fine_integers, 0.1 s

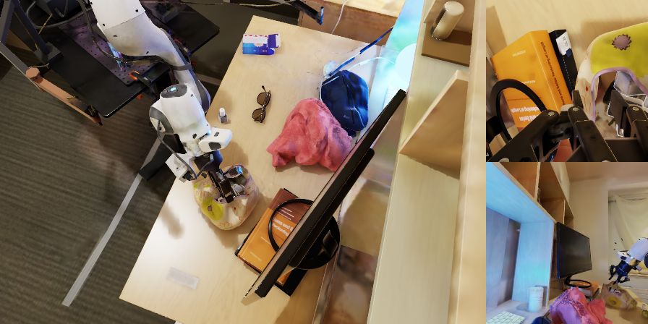R 760 -269 126, 60 -14 -79, -76 20 -61, 34. Camera 1074 -530 1138, -31 33 -89, 74 67 -1
75999,-26879,12631,-16155,20871,-7023,3407

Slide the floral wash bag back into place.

76494,-27095,11653,-16559,20893,-6919,3433
